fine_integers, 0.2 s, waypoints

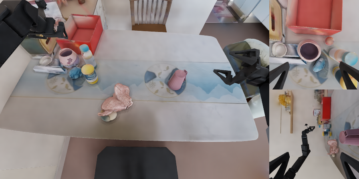R 555 -335 214, 43 90 0, 0 0 -100, 99. L 705 393 214, 46 -2 -89, 0 -100 2, 98. Base. Camera 218 24 573, 50 0 -86, 1 -100 1
55480,-33451,21356,-15464,3460,-3459,9903,70456,39294,21354,30322,68,7431,9808,0,0,0

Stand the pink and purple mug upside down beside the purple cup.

55509,-33343,21344,-15372,3445,-3425,9975,71620,42239,20518,30577,1028,6802,9994,0,0,-4
